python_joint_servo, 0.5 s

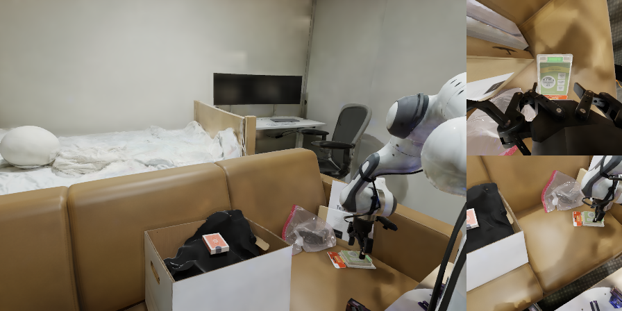R joints -56 75 7 -84 -9 154 -101, 418 -460 77, -1 8 -100, -84 54 5, 88. Camera -13 453 742, 81 -52 -28, -54 -84 2
arm.servo_j([-0.969, 1.315, 0.128, -1.460, -0.162, 2.684, -1.766])
arm.gripper.move(0.088)

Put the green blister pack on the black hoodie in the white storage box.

arm.servo_j([-0.963, 1.365, 0.127, -1.411, -0.166, 2.688, -1.765])
